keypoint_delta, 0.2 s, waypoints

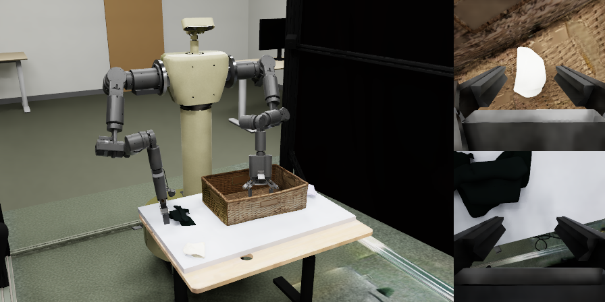R -241 827 1493, 11 99 3, 23 0 -97, 76. L 145 834 1651, 1 97 -25, -100 1 1, 75. Camera 874, 0 34 94, 100 0 0

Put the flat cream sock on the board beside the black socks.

R500500500499500504501500496 L500511499496500499505501502
